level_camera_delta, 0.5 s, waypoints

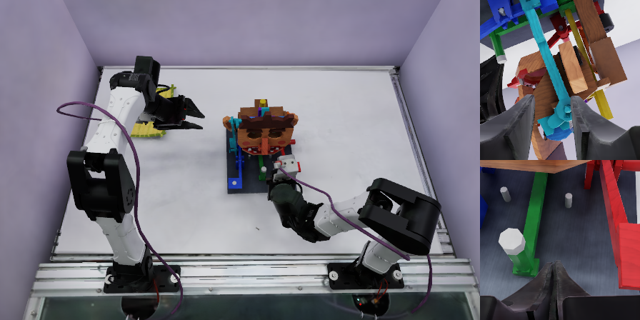R 110 891 446, -17 27 95, 98 0 18, 0. L -111 760 549, 50 84 21, 12 -31 94, 29. Camera 954, 1 87 49, 100 -1 0

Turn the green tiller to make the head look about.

R491496518502498501500 L500500500500500500499
